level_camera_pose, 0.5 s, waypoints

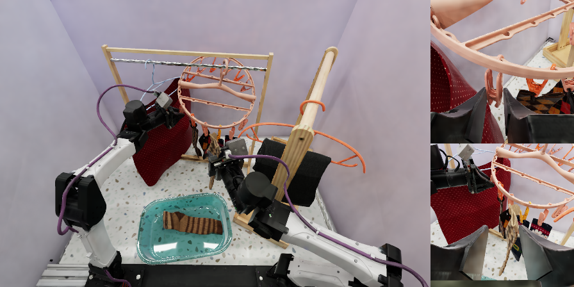R 2 432 384, -37 -19 91, 93 -2 37, 44. L -156 487 656, 74 -2 67, 66 24 -71, 24. Camera 851, -1 72 69, 100 1 0
R500608346463481591593498537044 L461622414574498567566524429024

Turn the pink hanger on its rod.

L457617414570494571570526433010
